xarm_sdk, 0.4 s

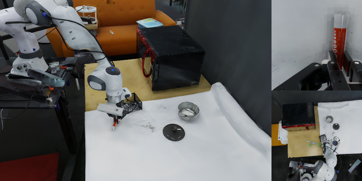R 539 -289 23, 0 0 -100, -96 28 0, 16. Camera 670 -1122 899, -2 79 -62, 100 2 0
arm.set_servo_cartesian([538.6, -289.0, 22.8, 179.8, -0.2, -106.5])
arm.set_gripper_position(153)

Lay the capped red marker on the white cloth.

arm.set_servo_cartesian([540.2, -291.9, 18.6, 179.9, 0.0, -105.3])
arm.set_gripper_position(0)
